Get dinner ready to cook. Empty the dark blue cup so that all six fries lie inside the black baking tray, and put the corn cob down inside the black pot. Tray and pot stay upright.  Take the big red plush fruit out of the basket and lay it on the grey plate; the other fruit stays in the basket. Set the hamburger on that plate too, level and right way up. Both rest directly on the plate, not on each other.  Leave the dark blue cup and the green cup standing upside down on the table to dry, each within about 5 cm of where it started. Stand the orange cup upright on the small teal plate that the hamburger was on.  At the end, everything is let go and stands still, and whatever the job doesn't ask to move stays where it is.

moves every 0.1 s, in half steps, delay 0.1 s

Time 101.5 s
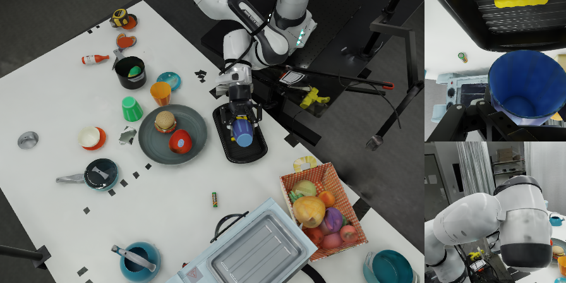C562 R523742384506548413600500507069e492650508

R503500505
R501500504
hold
hold
hold
hold
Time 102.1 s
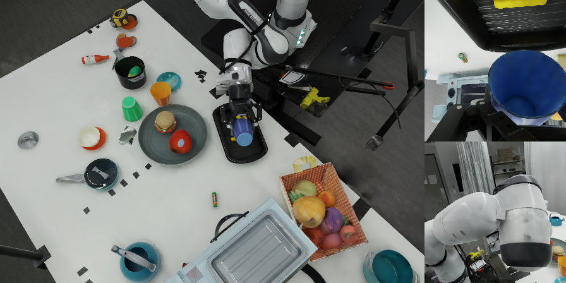C562 R523741385506548413600500507069e493648509

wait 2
R499486504502500500490
R494472509504502501490
R471470548516512501490
R446472584530520501490
R425486620543528500490
R413498645551532501490
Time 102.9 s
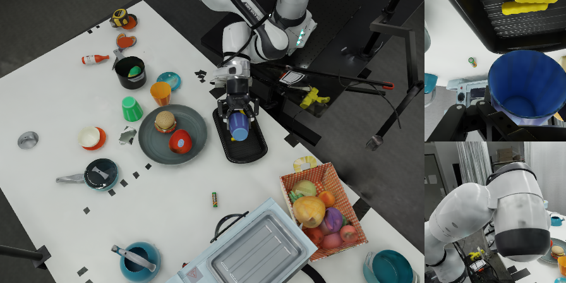C562 R518740391501555416600498500069e496640510

R410512658557532498490
R412518661560532497490
R410522658558534494490
R410522656556534492490
R419528642550532491490
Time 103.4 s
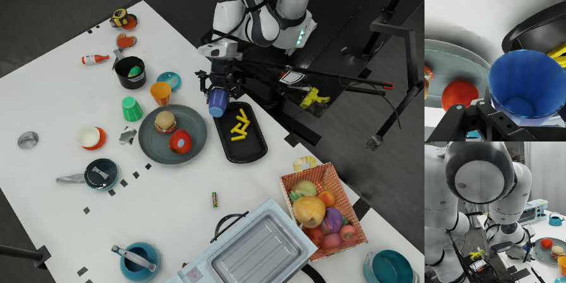C562 R499745422487581443597498475069e513610511

R426534627547528490490
R442542595536522492490
R454548565526516493490
R471544523515508495490
R484542497507502495490
